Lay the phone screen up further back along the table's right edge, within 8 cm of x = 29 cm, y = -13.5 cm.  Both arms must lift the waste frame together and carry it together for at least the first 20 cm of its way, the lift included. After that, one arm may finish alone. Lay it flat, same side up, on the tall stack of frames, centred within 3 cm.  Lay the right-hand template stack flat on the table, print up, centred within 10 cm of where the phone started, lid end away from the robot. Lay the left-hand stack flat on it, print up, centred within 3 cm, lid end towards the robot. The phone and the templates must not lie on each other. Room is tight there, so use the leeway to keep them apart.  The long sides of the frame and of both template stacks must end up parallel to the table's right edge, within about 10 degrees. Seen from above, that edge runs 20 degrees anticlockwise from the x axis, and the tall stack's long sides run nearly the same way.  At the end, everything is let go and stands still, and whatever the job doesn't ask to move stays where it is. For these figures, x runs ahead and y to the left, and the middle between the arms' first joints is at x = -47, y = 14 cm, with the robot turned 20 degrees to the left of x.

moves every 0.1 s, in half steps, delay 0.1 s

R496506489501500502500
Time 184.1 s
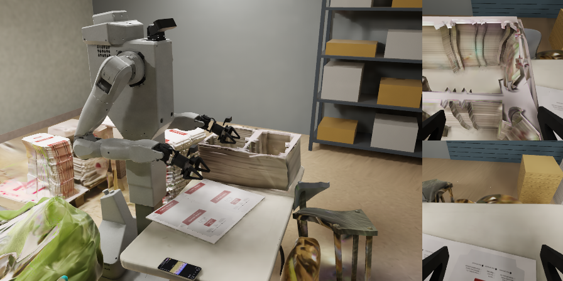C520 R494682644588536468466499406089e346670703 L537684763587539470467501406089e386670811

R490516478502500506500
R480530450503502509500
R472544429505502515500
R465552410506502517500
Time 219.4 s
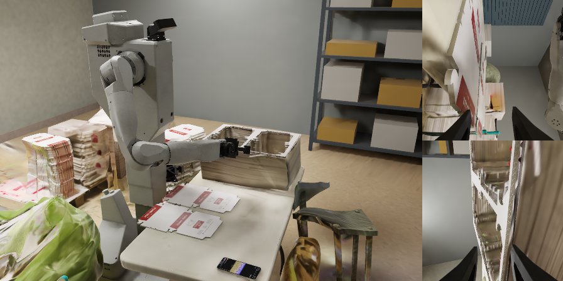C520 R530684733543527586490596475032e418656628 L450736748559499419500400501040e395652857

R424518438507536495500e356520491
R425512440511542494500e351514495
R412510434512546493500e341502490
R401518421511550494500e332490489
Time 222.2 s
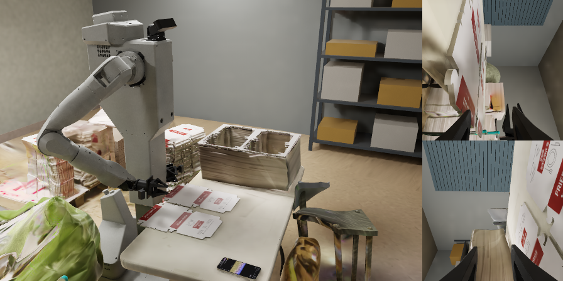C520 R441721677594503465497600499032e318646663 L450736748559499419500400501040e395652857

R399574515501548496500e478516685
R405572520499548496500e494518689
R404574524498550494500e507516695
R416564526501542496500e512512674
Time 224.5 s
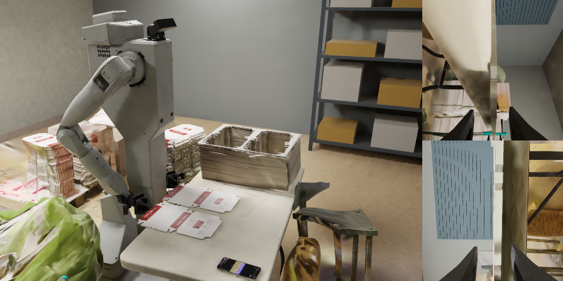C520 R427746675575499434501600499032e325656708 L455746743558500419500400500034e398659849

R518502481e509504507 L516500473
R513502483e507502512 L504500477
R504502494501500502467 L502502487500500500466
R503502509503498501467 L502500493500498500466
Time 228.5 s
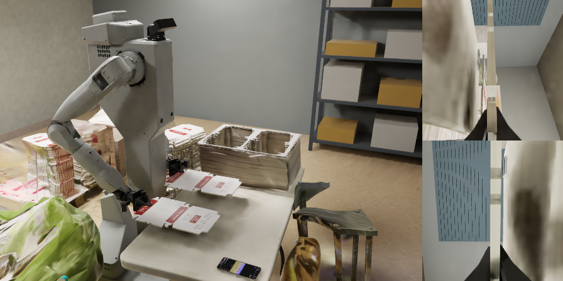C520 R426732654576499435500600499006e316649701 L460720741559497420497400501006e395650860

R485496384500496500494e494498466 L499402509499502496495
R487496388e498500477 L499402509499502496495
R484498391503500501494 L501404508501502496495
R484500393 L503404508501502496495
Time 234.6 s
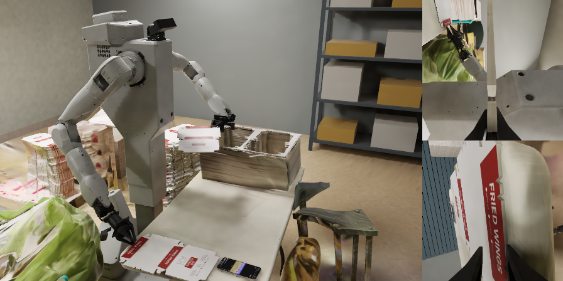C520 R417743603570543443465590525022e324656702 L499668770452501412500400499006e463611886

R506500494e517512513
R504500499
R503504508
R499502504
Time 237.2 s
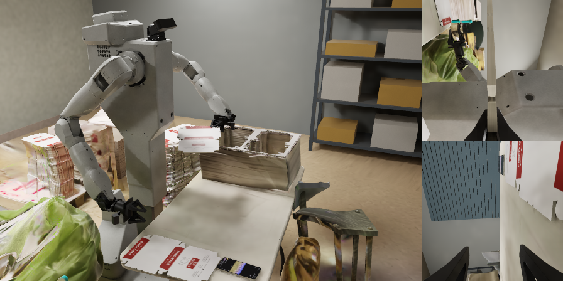C520 R428724632592504460497600503049e322651714 L499668770452501412500400499006e463611886

R539458567489468483500e493498488
R544452550492464490500e492498477
R547450536494464496500
R551444528495462498500
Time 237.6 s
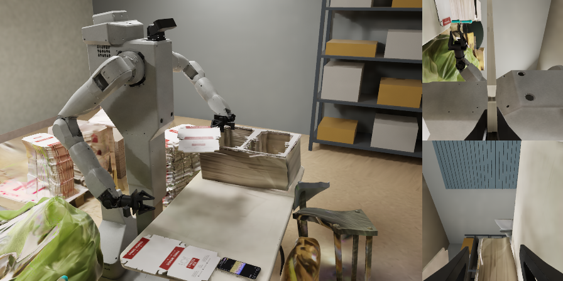C520 R437716646599495484505600500049e319651710 L499668770452501412500400499006e463611886

R549444525496462499500
R550446526497460499500e499508451
R551446530497460497500e506512453
R555446529497464497500
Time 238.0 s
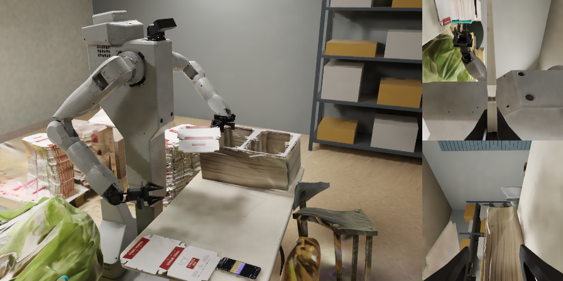C520 R447706654599495513504600502049e318651698 L499668770452501412500400499006e463611886

R555444529497462497500
R552444526495460498500
R554444525495460498500e511504383
R547442523497460497500e511494366
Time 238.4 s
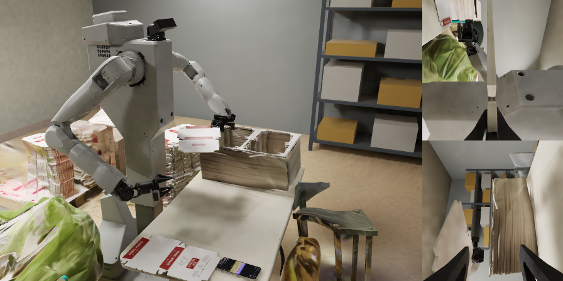C520 R457697661592495539504600502049e320653684 L499668770452501412500400499006e463611886

R539442524497458499500e515486354
R528436518496454499500e521476346
R521430516496452499500e527468339
R516426515496450499500e535460334
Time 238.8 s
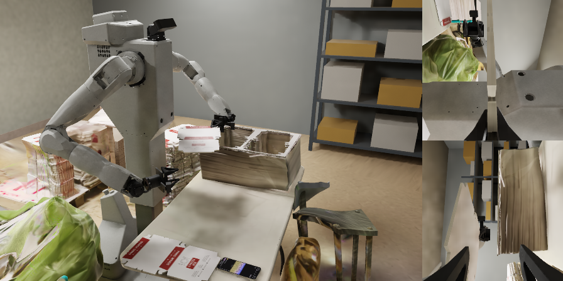C520 R462688666580495559503600504049e322650663 L499668770452501412500400499006e463611886

R512424517496446501500e545452330
R513422519496444501500e557446328
R513418519496442501500e574430311
R522424537497448499500e583440331
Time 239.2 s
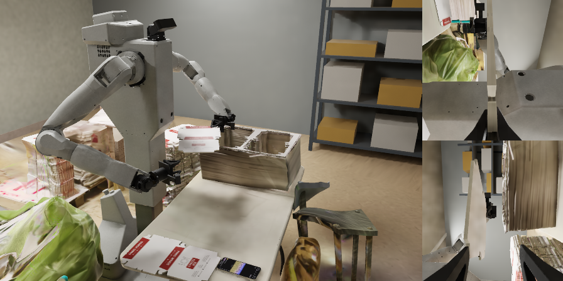C520 R463680670564496577501600504049e328645642 L499668770452501412500400499006e463611886

R530430553497454499500e592452354
R540446570497466499500e584474393
R551460577495480498500e577498431
R549474565496492495487e560508461
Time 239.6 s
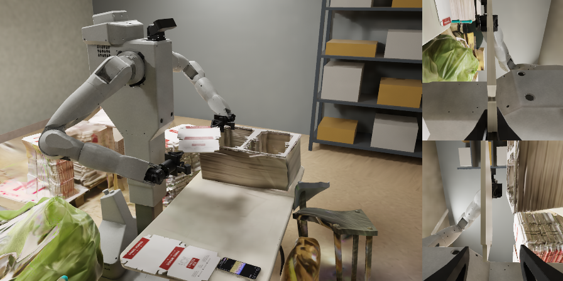C520 R468673682547498588499600503049e338641627 L499668770452501412500400499006e463611886

R541480549498498494487
R529486526499500496493
R524488515e528492473
R516490509501502497464e521486471
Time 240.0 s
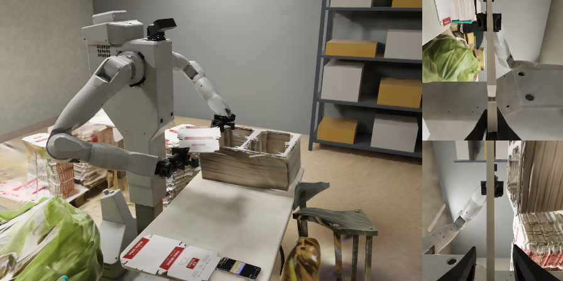C520 R473672691546496589500600504035e345643623 L499668770452501412500400499006e463611886

R509492495497500497464
R513486484498504494479
R508494493501504497494
R506496494499502498494
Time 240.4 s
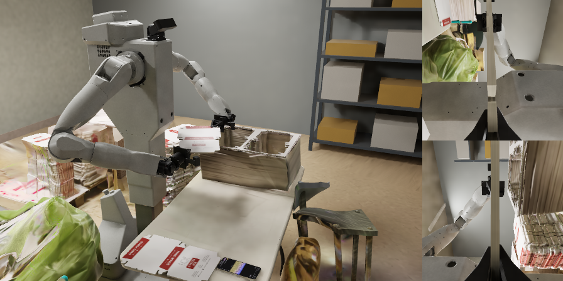C520 R474671691545498589500600503006e348641620 L499668770452500412500400499006e463611886

R506496494499502498494
R507496495
R505498496
R503498497
R503498497
R503498497
R503498497
R503498497
R503498497
hold
L498502501500500500535
L498502501500500500535
L498508501504500499526
R496496506 L501510502504500499506
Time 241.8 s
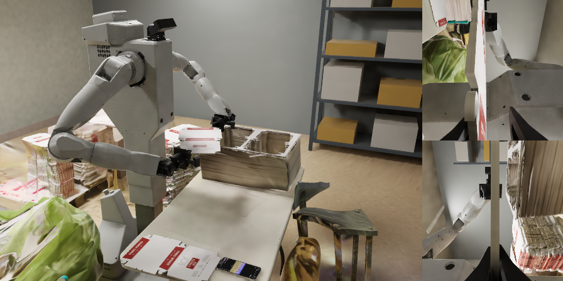C520 R475672690547499588500600501006e347641620 L499667770452499412501400501039e463611886

R496492508 L501508502
R496492508 L501506502
R496494506 L501504502
R498494505 L503504509
R497496503 L509504518
R495496498502504499494e509466465 L521500539
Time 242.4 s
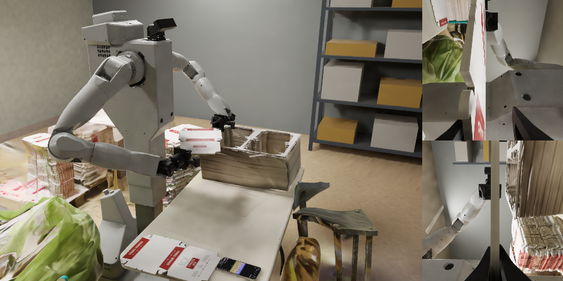C520 R474672690546499589500600501006e347640619 L499666771452498412501400502040e463609886

R491498493502508499494e503452456 L531502557e518458508
R482494475500520500494 L535492562e521444510
R479492461500530500494 L539476560
R472504465504536501494 L535468543
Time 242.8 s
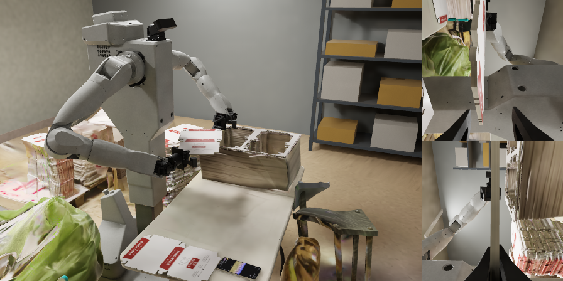C520 R474670686557498582503600501006e345633614 L504664781452497412502400502040e466603888

R466518483503522503494e458464501 L516488522
R466528483501524502494e457472509 L505496513
R479518484500520500494 L499498504
R485524476501528497494
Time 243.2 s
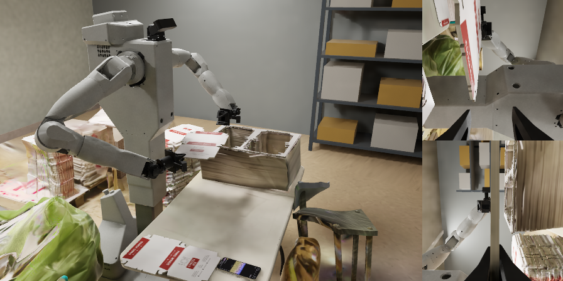C520 R468675682570498572502600501006e337627616 L508662785453499412501400501040e467598888

R480540473503532497494 L499504503
R473556467503540497494 L499504503
R468566471502540499494
R470560470501540497494
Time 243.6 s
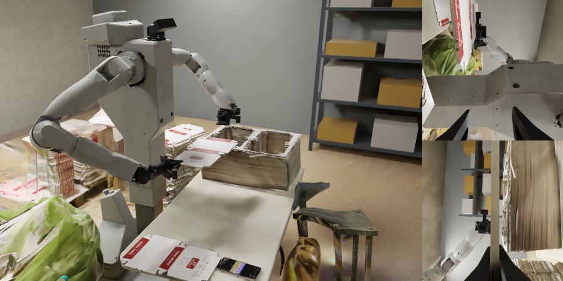C520 R463684676585496553504600502006e329628623 L508662785452499412501400501040e467598888

R473554467502540495494e463522556 Le506490500
R474552465501538496494e469522554 Le508490499
R474554465501538497494 L506494498
R466550453499540498494 L514486497
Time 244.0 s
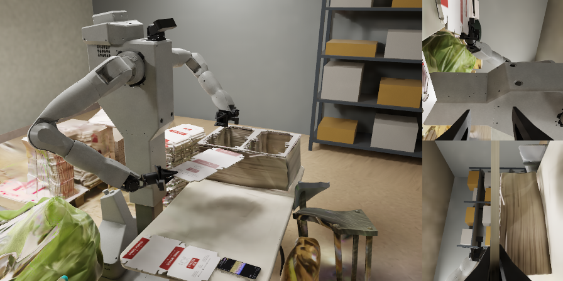C520 R459695669596493528507600501006e322632635 L507663785452500412501400500040e467597888

R459544445502540499494 L504496501
R451540435501538502494e471496538 L490510502
R446542428499538503494e474494535 L492506501
R447538425497538503494
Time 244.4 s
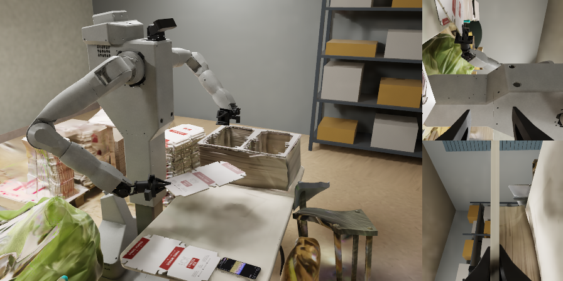C520 R450704655600494499506600501006e316634646 L506663786452500412501400500040e468597888

R447536425497538503494 L506496498
R443538431499538503494
R443538431499538503494
R445538431499538503494e479524595
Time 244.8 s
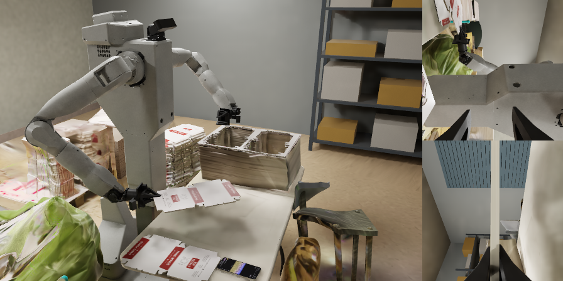C520 R439711639596497472504600500006e311636656 L508662785452500412500400500040e468596888

R446536428499538503494e486532607
R444540427499540503494e493536615
R438548424499544504494e504540616
R443556421500544506494e521550611
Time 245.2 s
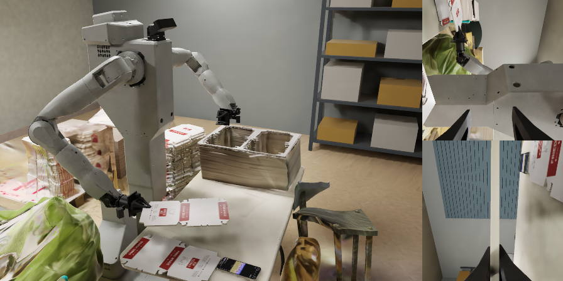C520 R429718625586498448502600499006e311641673 L507662785452500412500400500040e468597888

R453556417501544504494e538560605
R469554422501538502494e552564590
R481550430501532502494e560564576
R496540459499520504494
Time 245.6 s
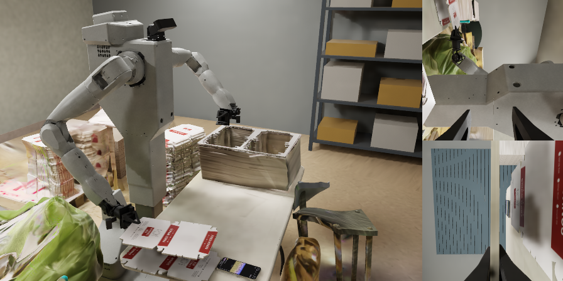C520 R420729608568502427498600501006e317650688 L507662785452500412500400500040e468597888

R507528485499508504494
R514522493e532526529 Le506490500
R513522489498498507494e533526533 Le506490500
R511522496 L504494499
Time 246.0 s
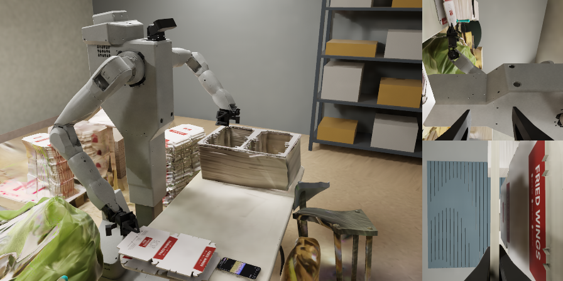C520 R421734605565504424496600502006e323656694 L505664785452499412502400500040e468596888

R514526503500500506494 L512488498
R511514500503498508514
R506500494505498507506 L491510503
R502500493512498517508e489490517 L492508501
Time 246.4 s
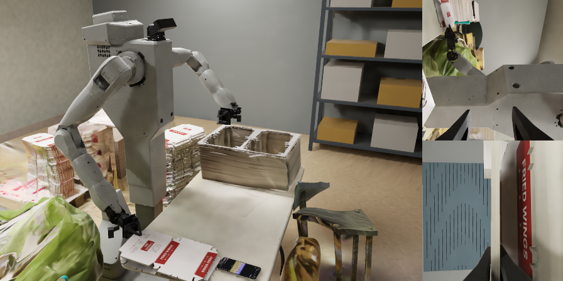C520 R424737606565507425494600505014e326658697 L507663785452500412501400500040e469596888

R496506495520498525500e483484519
R494506500524500525506 L504496499
R497518510529498528505
R484516514527498526506
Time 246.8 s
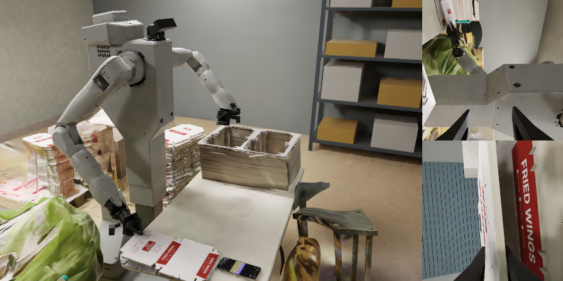C520 R425738606563531428479595522019e323656699 L507662785452500412500400500040e469596888

R473510518522498524500e480480520
R458512530512500517500e485482548
R452514545505502507500
R458524556505500507500
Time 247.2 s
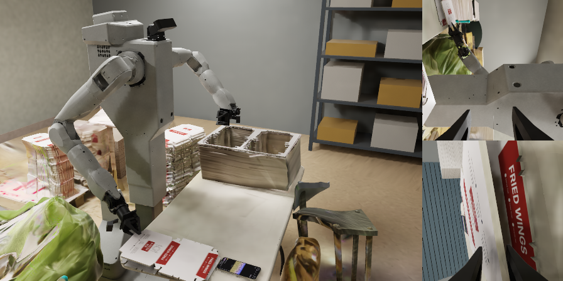C520 R421737609560541431472591529023e319652702 L507663785452500412500400500040e469596888

R462520542503498508500
R476512517500498506500e500494530
R485512505503500508500e506502521
R489514506504502505500
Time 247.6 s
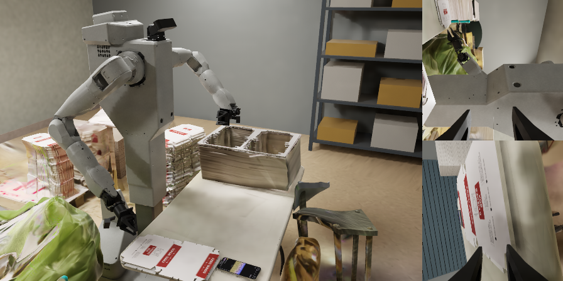C520 R416738613560541431471591529023e318650707 L507663785452500412500400500040e469596888

R493518511504500505500
R491516505503500508500
R491514505503498508500
R492510503
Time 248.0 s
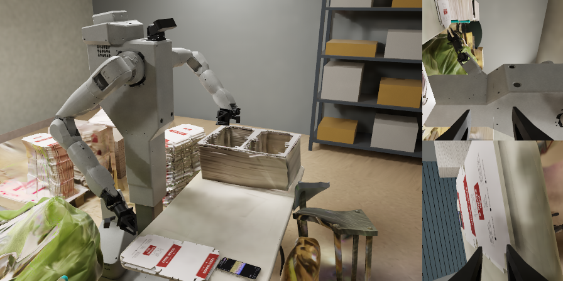C520 R417738614560542432470591530023e318650708 L507663785452500412500400500040e469596888

R494506502
R496506501
hold
hold
